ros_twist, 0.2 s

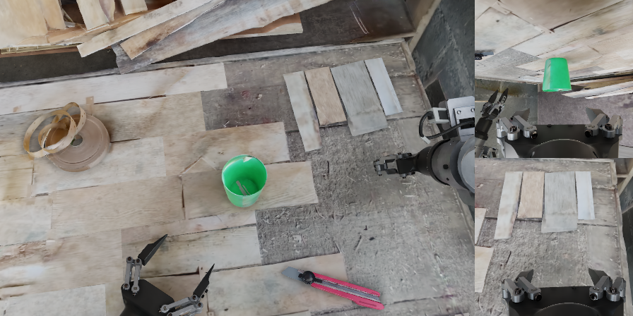R 495 -289 67, 44 6 -90, 16 -99 1, 87. L 331 96 131, 79 -56 -26, 58 82 0, 89. Camera 156 31 857, 42 -3 -91, -6 -100 0

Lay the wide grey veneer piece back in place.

right_twist: {linear: {x: -0.007, y: -0.002, z: -0.002}, angular: {x: 0.00, y: 0.00, z: 0.00}}
right_gripper: {position: 0.087}
left_twist: {linear: {x: 0.000, y: 0.000, z: 0.000}, angular: {x: 0.00, y: 0.00, z: 0.00}}
left_gripper: {position: 0.090}
